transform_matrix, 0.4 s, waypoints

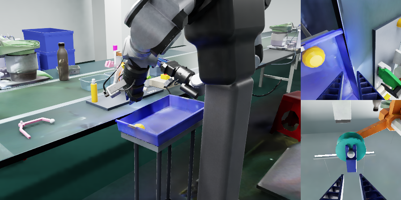R 425 -116 186, 96 4 27, -5 100 0, 28. L 246 254 83, 53 -23 -82, 81 -13 57, 24. Camera -569 1004 473, 64 -69 -33, -73 -68 1
right matrix: 0.274 -0.048 0.961 0.425 0.017 0.999 0.045 -0.116 -0.962 0.004 0.274 0.186; gripper: 0.028
left matrix: 0.233 0.814 0.532 0.246 0.966 -0.128 -0.226 0.254 -0.116 0.567 -0.816 0.083; gripper: 0.024

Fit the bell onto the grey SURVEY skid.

right matrix: 0.275 -0.047 0.960 0.425 0.016 0.999 0.044 -0.116 -0.961 0.003 0.275 0.186
left matrix: -0.114 0.928 0.354 0.242 0.971 0.179 -0.156 0.258 -0.208 0.326 -0.922 0.031; gripper: 0.025
